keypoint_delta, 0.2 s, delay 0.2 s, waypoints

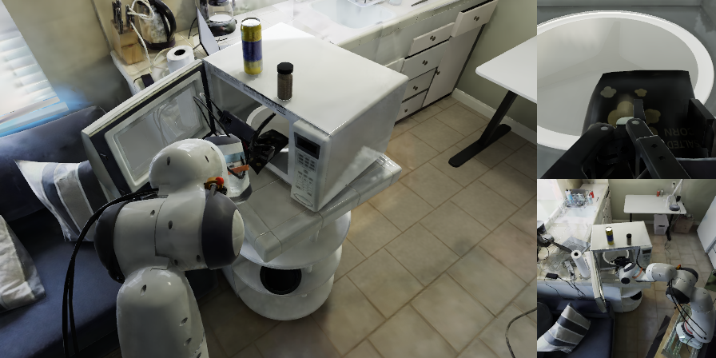R 0 776 838, 67 39 64, 69 0 -72, 40. Camera 864, 0 75 66, 100 1 0

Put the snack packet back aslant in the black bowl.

R497478486497503500493502509
